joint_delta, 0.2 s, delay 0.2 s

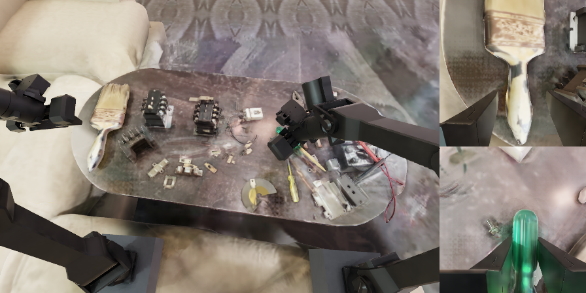R joints 18 104 62 -23 -7 -26, 376 -132 22, 35 25 -90, 70 -71 7, 18. L joints 39 109 92 -71 23 35, 326 455 111, 27 -29 -92, 2 -95 31, 45. Camera 51 45 590, 43 3 -90, 6 -100 0

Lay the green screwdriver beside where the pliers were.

R538478576400474445486 L500500500500500500499
